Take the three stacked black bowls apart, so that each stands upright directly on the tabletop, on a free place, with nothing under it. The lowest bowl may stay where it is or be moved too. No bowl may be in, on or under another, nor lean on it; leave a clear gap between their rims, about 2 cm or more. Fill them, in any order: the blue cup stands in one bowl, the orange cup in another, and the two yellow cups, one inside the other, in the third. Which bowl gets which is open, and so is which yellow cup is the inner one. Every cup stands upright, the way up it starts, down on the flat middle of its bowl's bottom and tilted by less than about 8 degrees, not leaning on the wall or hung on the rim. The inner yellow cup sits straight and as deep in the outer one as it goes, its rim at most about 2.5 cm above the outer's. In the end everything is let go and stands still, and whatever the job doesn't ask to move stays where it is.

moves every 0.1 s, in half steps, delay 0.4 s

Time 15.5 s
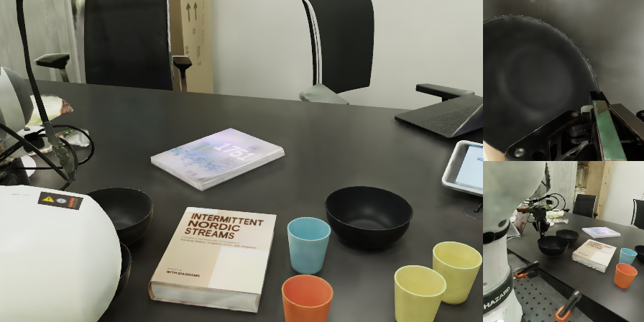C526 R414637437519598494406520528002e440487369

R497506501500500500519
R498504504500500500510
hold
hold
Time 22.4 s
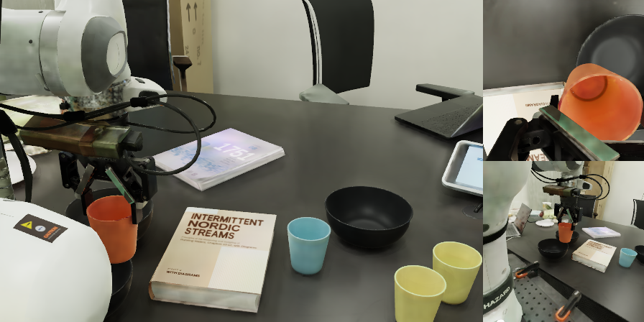C526 R448612429500600499404500528078e447475336

R495502502
hold
hold
hold
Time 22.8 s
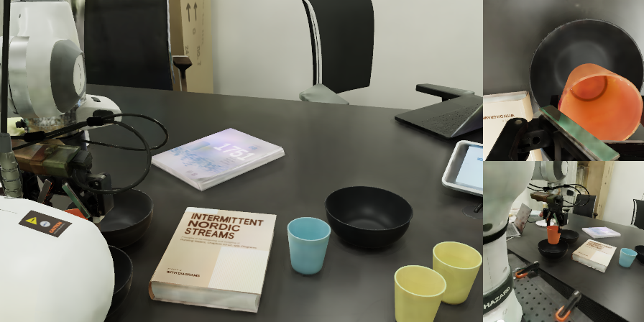C526 R433619431499600499404500528078e446477345

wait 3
R502522501
R506546502
R503582503
R502598505
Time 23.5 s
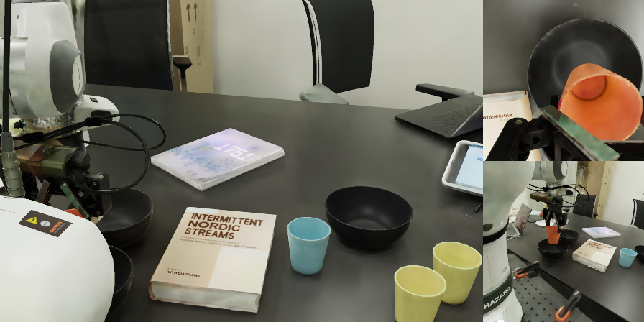C526 R433620432500600499404500528078e446477345

R500572504
R500540506
R500508504503500499514
R497504501501500498510
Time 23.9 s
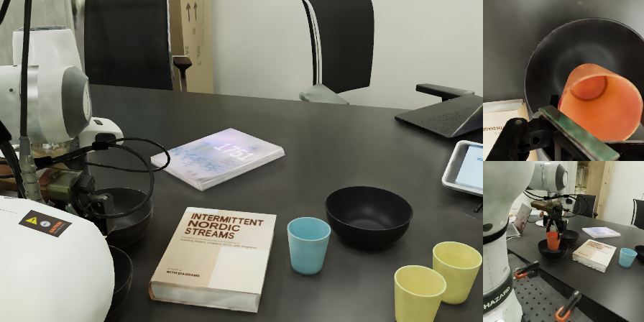C526 R434631431500600499404500528078e448479355

R500504500500500500510
R500502500500500500505
hold
hold
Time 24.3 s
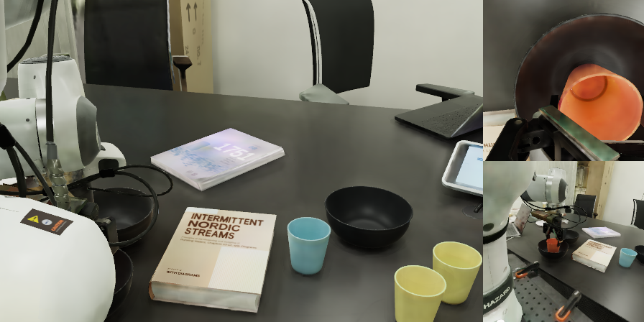C526 R434639432500600500404500528080e450483363

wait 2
R499482502
R499460502
R523446497
R548450490
R594470488
